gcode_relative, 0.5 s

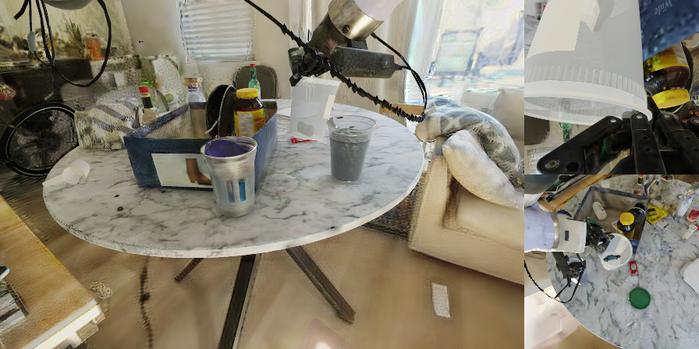R 657 -312 187, 20 74 -64, -91 37 16, 7. Camera 101 -656 286, 68 57 -46, 61 -79 -6

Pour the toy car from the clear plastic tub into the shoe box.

G91 G1 X0.7 Y-0.2 Z1.1 A0.0 B-0.5 C0.2 S0.0
